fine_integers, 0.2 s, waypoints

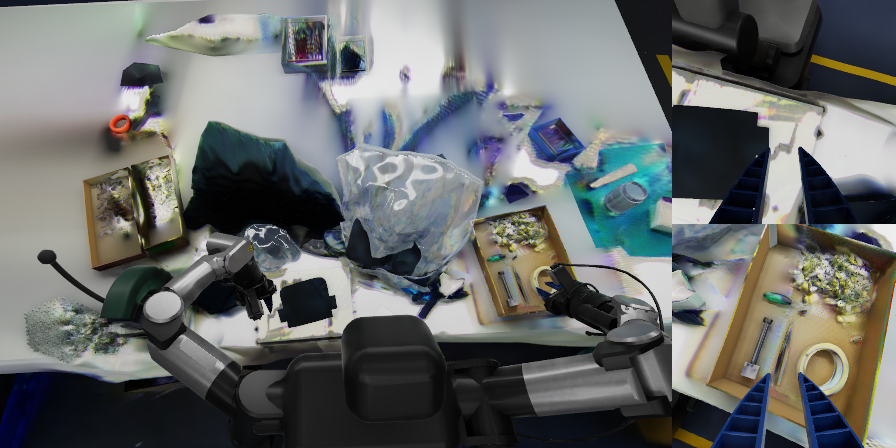R 261 -573 173, 49 11 -87, 44 -89 14, 27. L 246 281 111, -51 -17 -85, -32 95 0, 27. Camera 57 50 1328, 36 -1 -93, -5 -100 -1
26079,-57348,17345,29253,7457,8093,2696,24645,28139,11080,4197,-25491,1184,2707

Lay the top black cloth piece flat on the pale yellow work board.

26081,-57350,17348,29246,7462,8076,2714,24361,28735,11889,4134,-25465,1181,2822
